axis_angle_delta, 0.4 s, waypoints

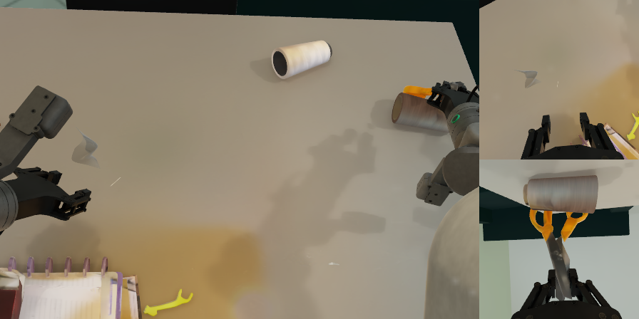R 631 -274 144, 85 -27 -45, 30 95 0, 18. L 447 302 153, 59 -42 -69, -57 -82 0, 41. Camera -1 194 854, 57 -13 -81, -8 -99 11

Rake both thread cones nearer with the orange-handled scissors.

right position: -5.2 1.6 -0.3; rotation: 0.51 0.50 -0.70 0.9; gripper: 0.0
left position: 0.0 0.0 0.0; gripper: 4.2
